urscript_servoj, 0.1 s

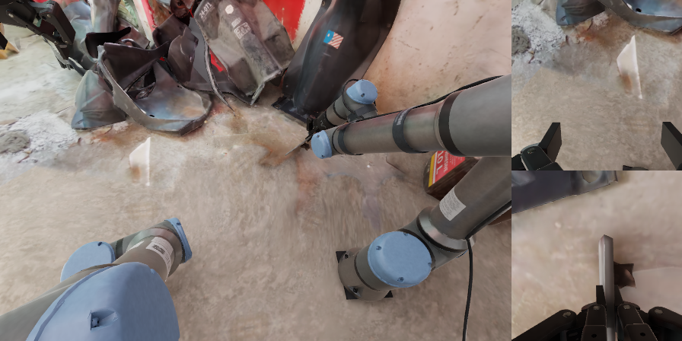R joints -69 -100 -132 -18 98 73, 504 -258 64, 27 25 -93, -73 -58 -37, 7. L joints -67 -60 -90 -99 99 21, 324 388 513, 25 27 -93, 10 -96 -25, 87. Camera -110 6 749, 56 -5 -83, -4 -100 3
servoj([-1.2126, -1.7457, -2.2952, -0.3117, 1.7109, 1.2693]) # right
rq_move(235) # right
servoj([-1.1609, -1.0497, -1.5750, -1.7341, 1.7200, 0.3598]) # left
rq_move(2) # left

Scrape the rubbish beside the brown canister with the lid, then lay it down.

servoj([-1.2314, -1.7215, -2.3283, -0.3052, 1.7280, 1.2393]) # right
rq_move(255) # right
rq_move(0) # left
